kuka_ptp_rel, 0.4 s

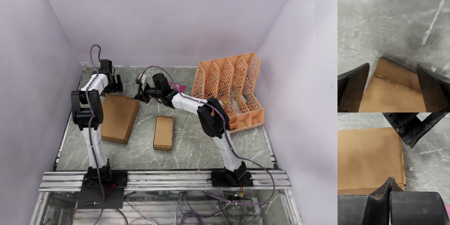R joints 42 133 101 12 -32 -10, 413 184 124, 23 93 -30, 97 -24 -1, 0. L joints 2 123 96 -35 -8 -11, 491 337 54, 46 14 -88, 27 -96 -1, 84. Camera -186 43 943, 52 -4 -85, -1 -100 4

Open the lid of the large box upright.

R: PTP_REL {A1 -1.27, A2 0.37, A3 0.59, A4 -2.87, A5 -0.08, A6 12.46}
R: GRIP(10.0)
L: PTP_REL {A1 0.40, A2 1.20, A3 2.71, A4 -3.03, A5 0.38, A6 -0.98}
L: GRIP(83.7)
